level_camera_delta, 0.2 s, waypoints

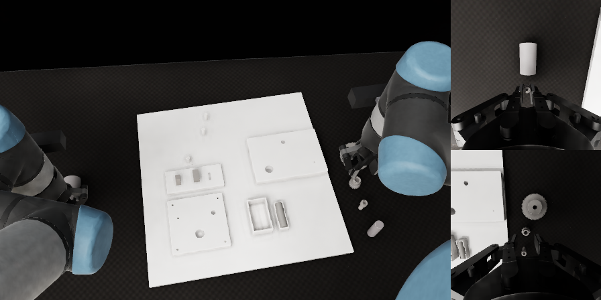R 264 687 357, 0 100 0, 99 0 16, 33. L -303 712 277, 0 100 0, 99 0 17, 12. Camera 760, 0 87 50, 100 0 0

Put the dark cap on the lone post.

R500500500500500500499 L524474515500500500488
